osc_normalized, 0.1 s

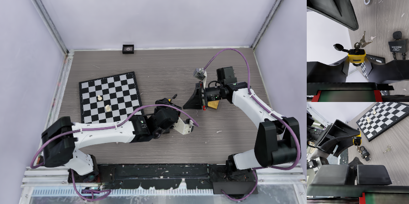R 243 -105 190, -1 96 -27, 85 -14 -51, 0. L 247 -21 185, 74 -42 -52, -51 13 -85, 44. Camera -172 12 953, 49 2 -87, 0 -100 -3

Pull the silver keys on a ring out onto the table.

[0.003, 0.000, 0.007, 0.007, -0.011, 0.003, 1.00, 0.000, 0.000, 0.000, 0.000, 0.000, 0.000, 1.00]
